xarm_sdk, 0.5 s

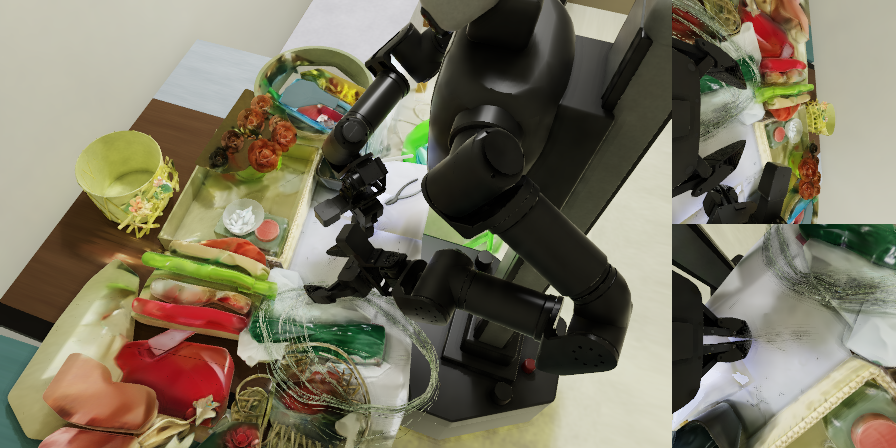R 214 35 37, 1 0 -100, 82 -57 0, 2. L 263 233 173, 80 -11 -59, -15 -99 -1, 92. Camera 14 756 1264, 19 -50 -84, -94 -35 0
right.set_servo_cartesian([214.3, 35.0, 36.9, 179.9, -0.3, 55.2])
right.set_gripper_position(21)
left.set_servo_cartesian([262.7, 233.0, 173.0, -178.9, -53.6, -9.5])
left.set_gripper_position(850)

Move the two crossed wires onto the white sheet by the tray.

right.set_servo_cartesian([272.4, 34.9, 39.0, 180.1, 0.1, 68.6])
right.set_gripper_position(0)
